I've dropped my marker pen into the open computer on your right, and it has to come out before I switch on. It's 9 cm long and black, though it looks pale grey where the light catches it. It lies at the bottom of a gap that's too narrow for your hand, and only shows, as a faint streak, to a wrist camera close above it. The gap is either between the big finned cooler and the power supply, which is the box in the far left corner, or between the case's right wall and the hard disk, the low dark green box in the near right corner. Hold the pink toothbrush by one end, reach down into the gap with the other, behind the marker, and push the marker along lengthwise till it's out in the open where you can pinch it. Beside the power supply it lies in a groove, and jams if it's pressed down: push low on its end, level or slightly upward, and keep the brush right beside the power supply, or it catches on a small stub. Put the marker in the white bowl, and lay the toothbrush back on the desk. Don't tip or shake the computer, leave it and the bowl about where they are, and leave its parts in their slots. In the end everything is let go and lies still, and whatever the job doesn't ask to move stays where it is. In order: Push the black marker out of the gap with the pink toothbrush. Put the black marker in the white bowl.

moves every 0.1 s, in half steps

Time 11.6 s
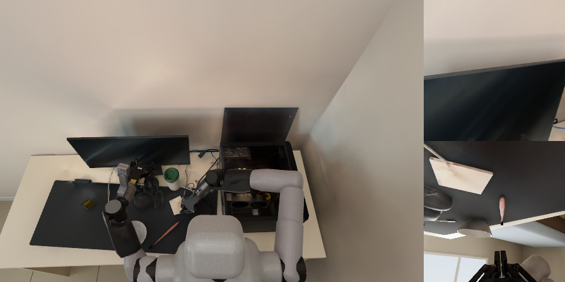C558 R471804340440567457564508423000e579725345 L429767389523524594597500477071e440795264

hold
R498496500
R498496500
R488512493504498492529
R481530485509496484529
R473548477511494479522
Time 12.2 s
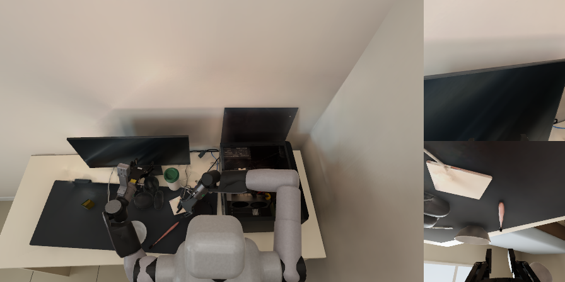C558 R469809338445573459565506424026e574725345 L429767389523524594597500477071e440795264

R471560475513494475505
R469568474513492475500
R471570475511492475500
R479566481507494482500
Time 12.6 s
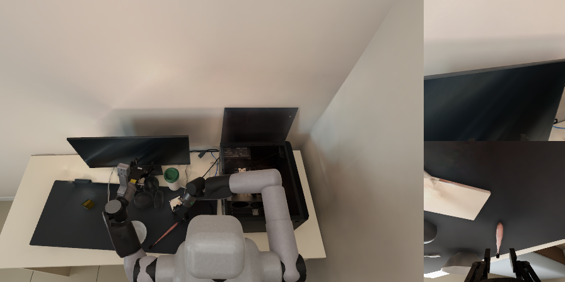C558 R463822334461585464569501427028e559726345 L429767389523524594597500477071e440795264

R487560485505496490500
R496550494502500494496
R498540494
R498526498
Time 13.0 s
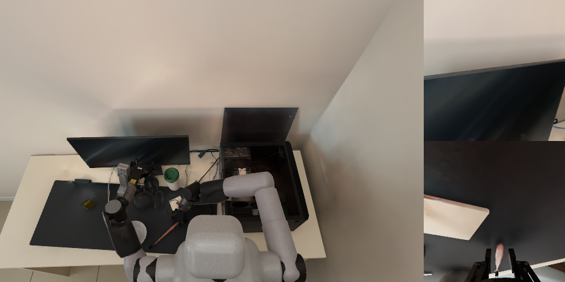C558 R463831333464587465569500428025e553731345 L429767389523524594597500477071e440795264

R498516498
R498506498
Re504510500
Re504510500
